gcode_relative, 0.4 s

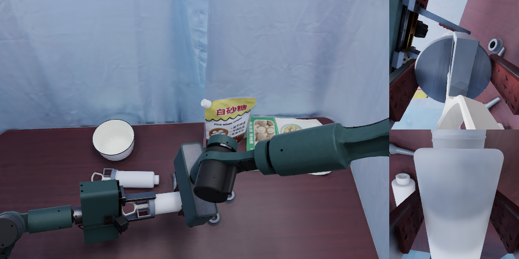R 385 52 135, 4 28 -96, -98 -17 -9, 43. L 372 123 151, 18 -96 -21, -38 13 -92, 51. Camera 88 32 918, 53 -2 -85, -4 -100 0

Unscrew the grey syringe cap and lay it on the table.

T1 G91 G1 X0.2 Y0.9 Z0.4 A0.2 B0.0 C0.2 S0.0
T2 G91 G1 X0.1 Y1.1 Z0.6 A-4.1 B28.8 C5.4 S10.1
